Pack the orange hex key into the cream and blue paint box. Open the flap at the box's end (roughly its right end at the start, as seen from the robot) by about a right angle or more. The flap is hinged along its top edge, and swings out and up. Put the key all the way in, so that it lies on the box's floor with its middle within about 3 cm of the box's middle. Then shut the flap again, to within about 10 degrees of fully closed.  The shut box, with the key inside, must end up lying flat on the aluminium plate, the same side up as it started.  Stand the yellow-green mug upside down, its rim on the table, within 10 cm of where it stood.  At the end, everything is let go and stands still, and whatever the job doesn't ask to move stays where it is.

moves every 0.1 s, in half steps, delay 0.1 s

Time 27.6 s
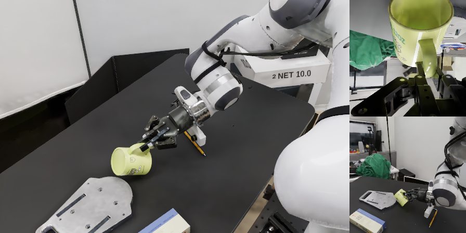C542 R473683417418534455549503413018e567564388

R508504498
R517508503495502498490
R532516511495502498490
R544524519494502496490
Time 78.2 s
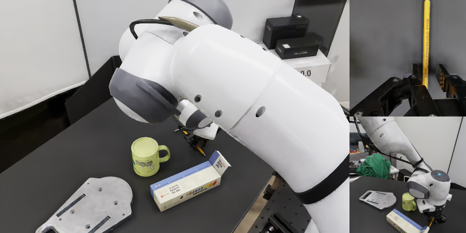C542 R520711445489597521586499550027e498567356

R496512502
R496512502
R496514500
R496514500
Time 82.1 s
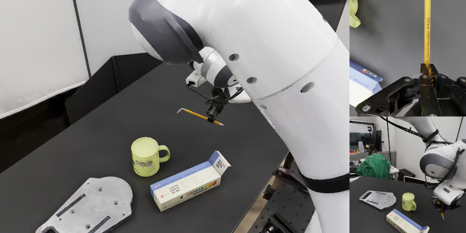C542 R531681445479597514550498587007e510541355

R577482465498458510493
R577484467500458509493
R570484471500460509493
R575484471500460509493
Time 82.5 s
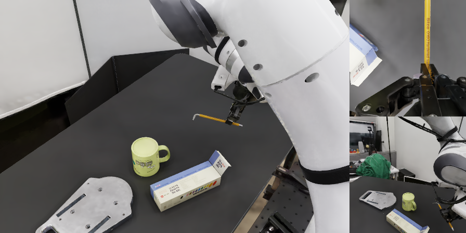C542 R544681442475596509531499595007e517539360

R577484472500458509493
R571484472500462509493
R572498474500458509493
R573510476500452509493
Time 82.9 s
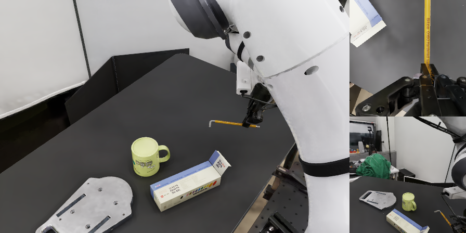C542 R556681439473596504513500599007e523539364

R560536482500446509493e540536550
R550564489498444510493e536558560
R527558496498458505493
R513574500497462504493
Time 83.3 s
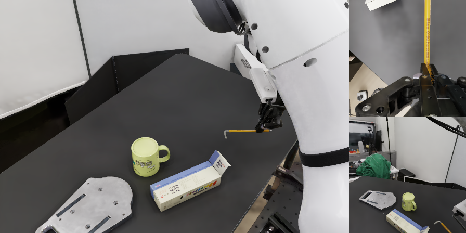C542 R566685435469595497489499599007e530541370

R503584501497460504493
R498584501497460504493
R495584498495464503493
R496576495495470503493
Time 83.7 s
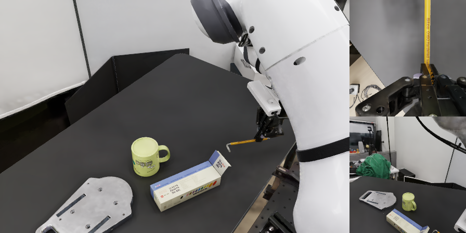C542 R566695435469595492471499596007e531549376

R494566496497474504493
R496552495497478504493
R491536495499484503493
R488524494499490503493
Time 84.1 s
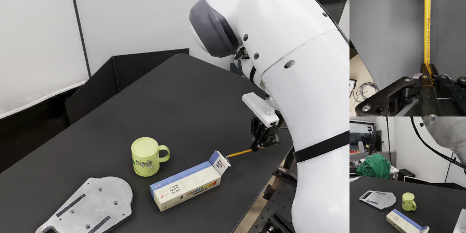C542 R564704434470594487461500592007e531556379

R486516494499494503493
R486512494
R488512494
R490512494
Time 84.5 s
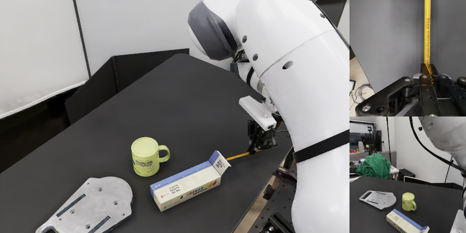C542 R562706433469594485458501591007e531558379

R489512492
R492512493
R496510495
R501508497
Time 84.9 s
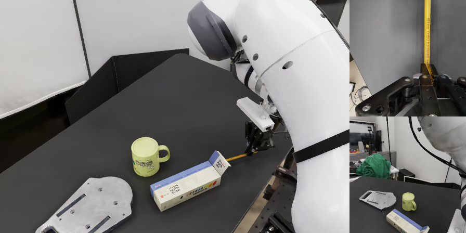C542 R560707432468594484458501591007e530558379

R504506498
R504506498
R504506498
R505506497
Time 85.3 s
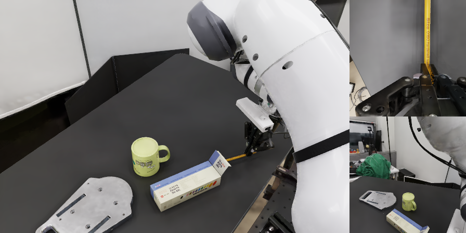C542 R559707432468593485458501591007e530558379

R507504497
R507502497
R504498498
R501496497
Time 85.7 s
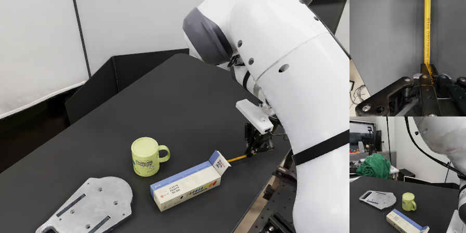C542 R560709432470594485457500590007e528560379

R499496498
R496496497
R496496497
R496496497
R496496500
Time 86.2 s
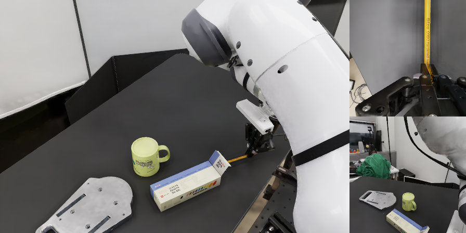C542 R561709432470594485457500590007e528560379

R497496499
R498496501
hold
hold
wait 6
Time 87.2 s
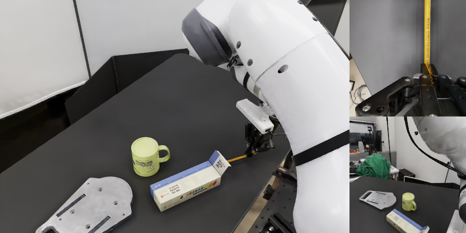C542 R560708432469594485457500590007e528559379

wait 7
R488502493
R475502485
R457502474
R444502467
R435502462
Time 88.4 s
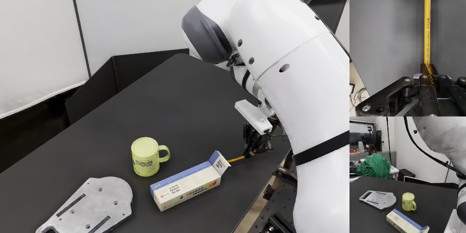C542 R558708430468593485457500590007e528559378

R433502461
R443506465505502491493
R452508470506502488493
R465510474506504488493
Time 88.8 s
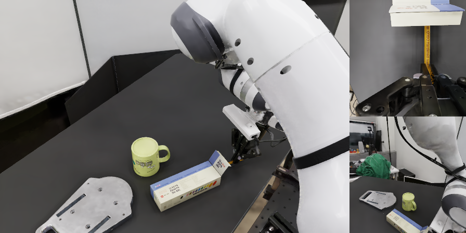C542 R547708424467593484456500590007e523556374

R472512478506504488493
R479510484506504488493
R485510487506504488493
R490508494506504488493
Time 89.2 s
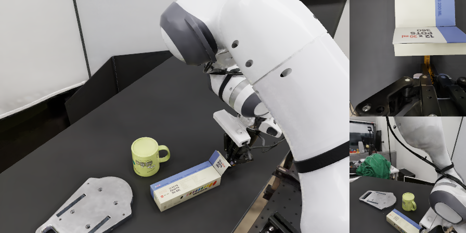C542 R541709420469594485456500590007e519554371

R494506496504504489493
R500506500505506491493
R504504503503506492493
R504504505503506492493
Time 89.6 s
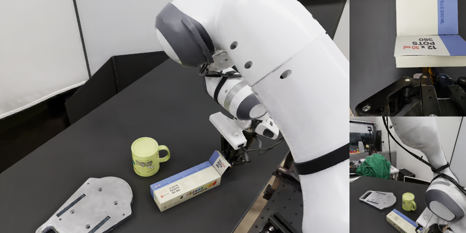C542 R540710419471594485455500589007e517554370

R504504505503506492493
R504504505503506492520
R504504503501506493520
R500502500502504495519
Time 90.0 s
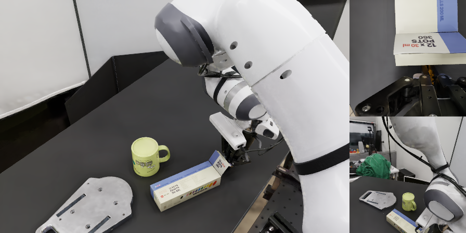C542 R540710420472595487456500590012e517554370

R500502500501502497510
hold
hold
hold
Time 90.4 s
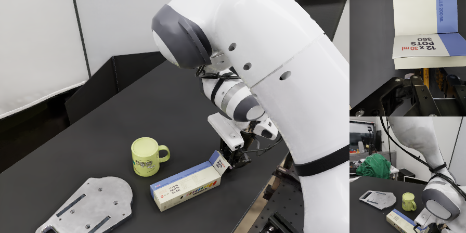C542 R540710420474596488458500591027e516554369

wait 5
R509498505497500508500
R515496508494500514500
R527492514487500528500
R536488520483496539500
R546488527480494545500
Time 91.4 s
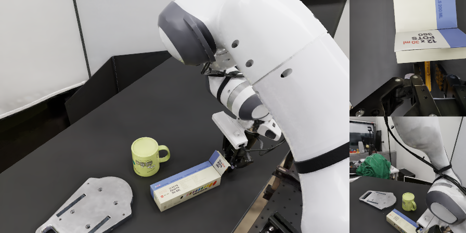C542 R541710420467593486460500592027e520554372

R549490528481492544500
R540500518484490532500
R529508510483488530507
R514514502483486528507e564558540
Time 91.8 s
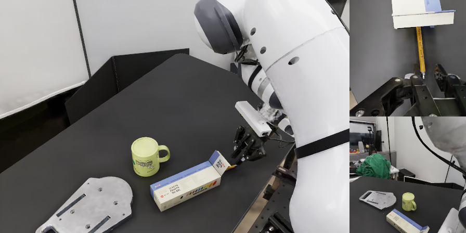C542 R548706424448583481463498593027e534556380

R506516499482486527505
R510516497480488532500
R514514498479488539500
R517514498479490539500
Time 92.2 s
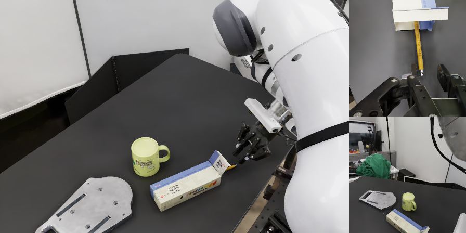C542 R549705425439575476462498592034e542561384

R519516498480490536500
R515518495482490527500
R507516492485488520500
R502516490488488512500
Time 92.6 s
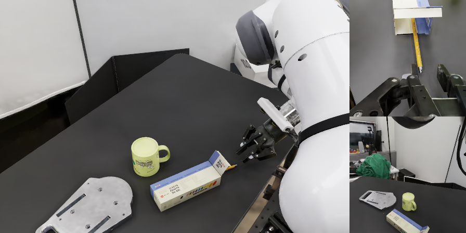C542 R552705426426561472463497593033e554569389

R497512488490488507500
R496510487490488503500
R497508484490488503500
R500508482490490503500
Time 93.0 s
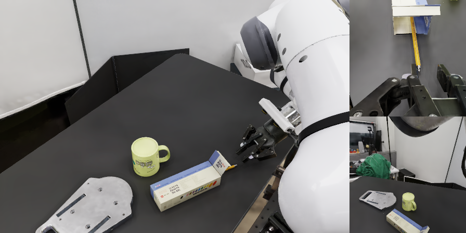C542 R552706427424558471462496592033e557572389

R502510486491492500500
R503508492494496501500
R503504496
hold
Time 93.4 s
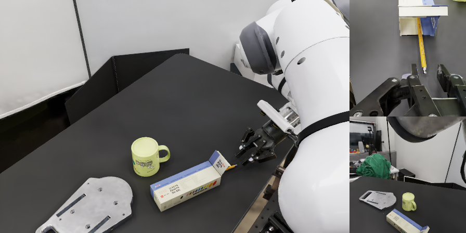C542 R552707425425556465458500591033e557575390

R504496503
R504496503
R501496502
hold
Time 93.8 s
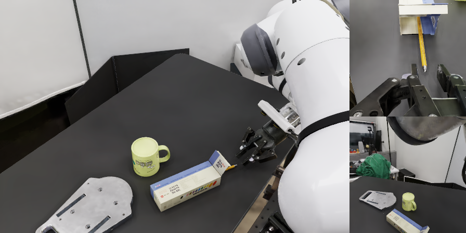C542 R552707425425555465458500591033e557576390

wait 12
R494500496
R491502495
R488504493499498498500
R483506493
R484508494
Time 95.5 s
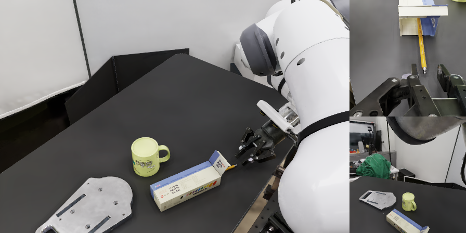C542 R551707425425555464457500590033e557576390

R484510494
R484512494
R487512495
R488514497502502499500
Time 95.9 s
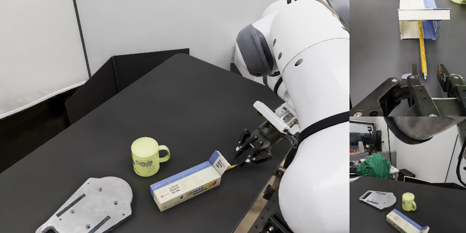C542 R549707424425555463455501590033e555576390

R491516500
R494518501
R497520504
R497522504503502496490
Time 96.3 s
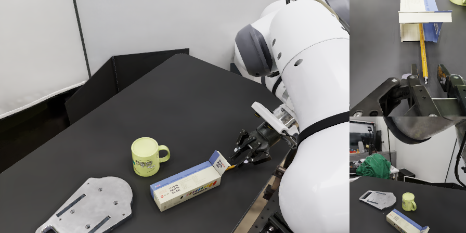C542 R547708423425554462455501589033e555576390

R500524504503502496490
R500526504503502496493
R500528504
R502530504
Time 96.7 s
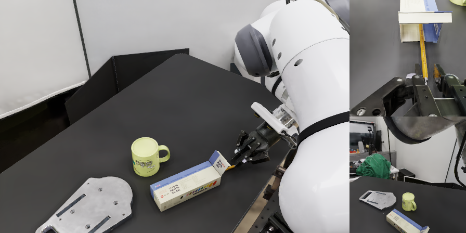C542 R547708423425554462455501589023e554576390

R503532505
R503534505
R503534505
R502534508
R503534510
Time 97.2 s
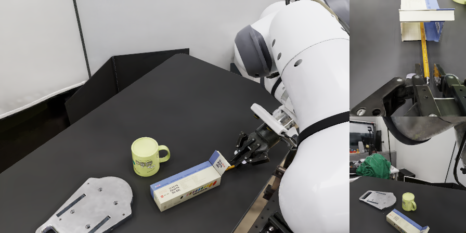C542 R547709422425554462455501589023e554577390

R503532510
R503530512
R502528513
R502528514505502497500
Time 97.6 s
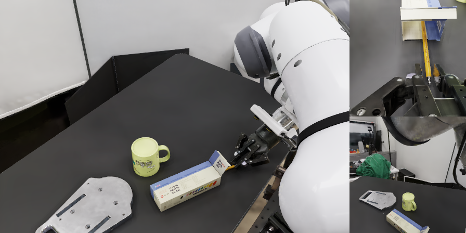C542 R547709422426555461455502589023e554577390

R502528514505502497500
R502524513
R500518509
R500500500500500500500
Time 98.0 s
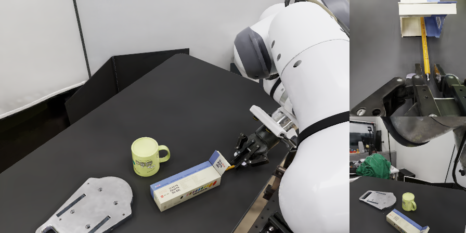C542 R547711423426556462455501589023e554578390

hold
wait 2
R500500500500500500477
R500500500500500500477
R500500500500500500479
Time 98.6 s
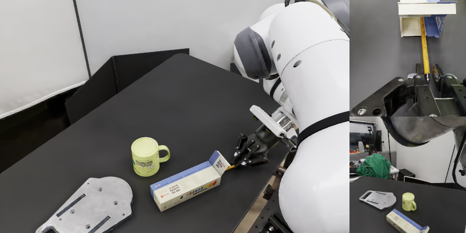C542 R547711423426556462455501589015e554578390

R500500500500500500489
R500500500500500500493
R500500500500500500493
R500500500500500500493
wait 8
R498494501
R498490501499502503493
R496480502500504504493
R494470505499506507493
R480468496499506507493
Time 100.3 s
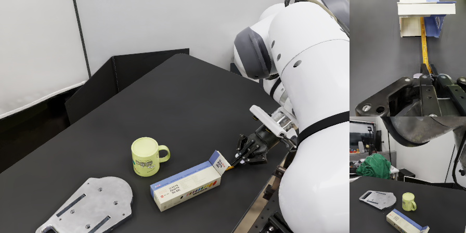C542 R547711423426556462455501589007e554578390

R469466486498504510493
R457466474497504508493
R449468469497504508493
R452470470499502507493
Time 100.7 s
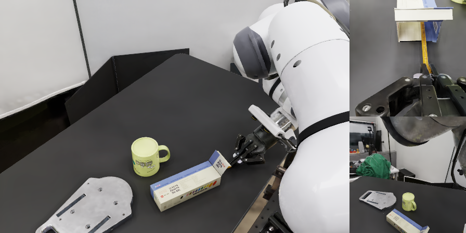C542 R545710423424554463456501590007e554577390

R457472472499502507493
R464474475
R469476477
R476478483
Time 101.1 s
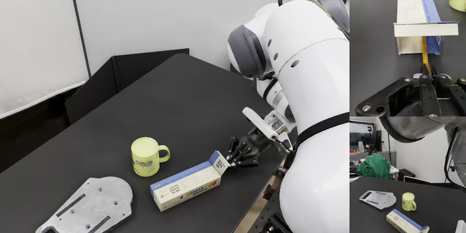C542 R538710419423552462456502590007e551576389

R479480484
R479480484
R479482484
R479482484
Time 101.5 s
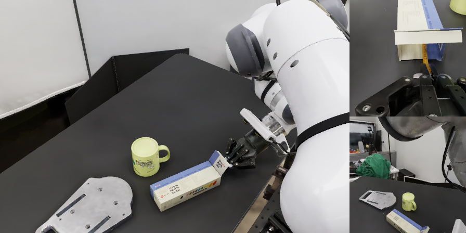C542 R536709418423550462457502590007e550576389

R481482485504502503493
R485482487
R489482492
R492482493
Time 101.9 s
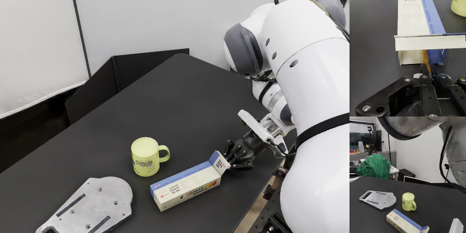C542 R534710417422550461457503590007e549575389

R493482495
R495482494
R496486495
R498492496
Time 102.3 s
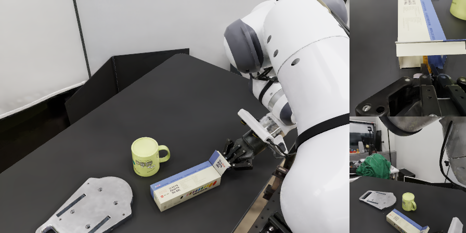C542 R534708416422550463457501590007e549573389

hold
hold
R502504499
R503504501
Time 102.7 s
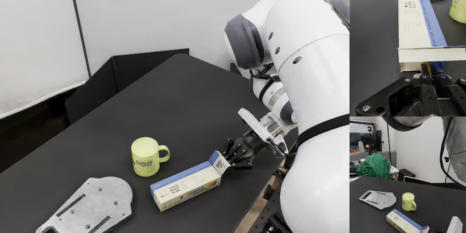C542 R533707416422550463458500591007e549571388

R501504502
R501504502
R501504502
R501504502
R501504502
R501504502
R501504502
R501504502
R501504502
R501504502
R501504502
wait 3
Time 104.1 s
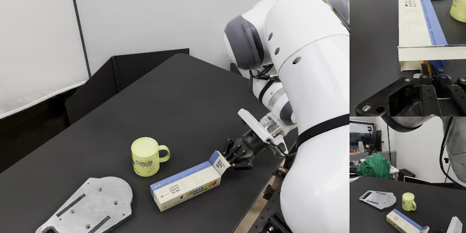C542 R533707416422550463457500591007e549572388

hold
R497498499
R494498496
R490500494
R484502490
R481504489
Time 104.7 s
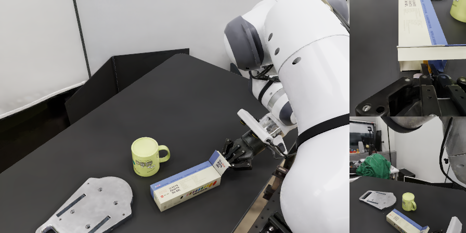C542 R533708416422550463457500590007e549572388

R481504487
R481504485
R481504485
R481504485
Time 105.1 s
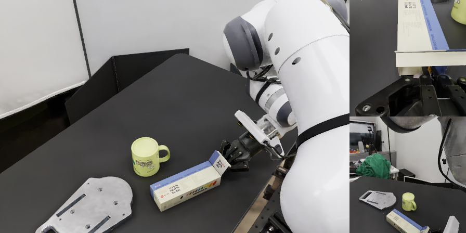C542 R530708415421549462457500590007e548572388

R481504483
R482504482
R482502480
R484502481
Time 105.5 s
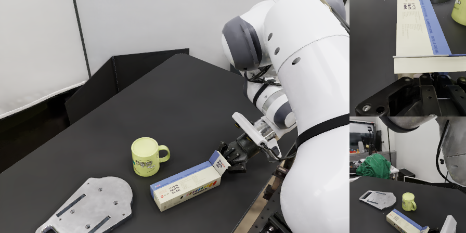C542 R528709414421549463457500590007e548573388

R485500483
R489500486
R491498486
R494498487
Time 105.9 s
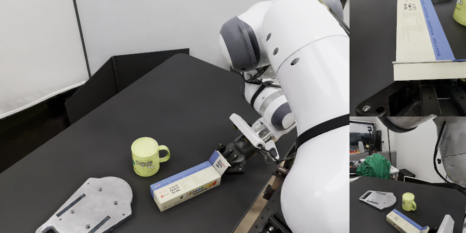C542 R526710413421549462457500590007e547573388

R494496487
R495496489
R495496489
R495494489
R498494492
